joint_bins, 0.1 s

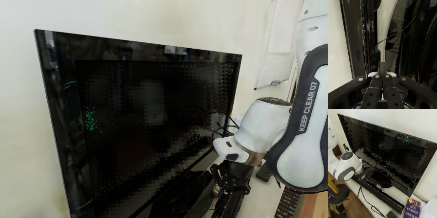R joints -1 24 1 -156 -15 195 -92, 434 42 112, 24 8 -97, 93 28 25, 0. Camera 206 447 535, 77 -56 -30, -58 -81 2

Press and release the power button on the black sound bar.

127 130 128 129 127 129 127 0
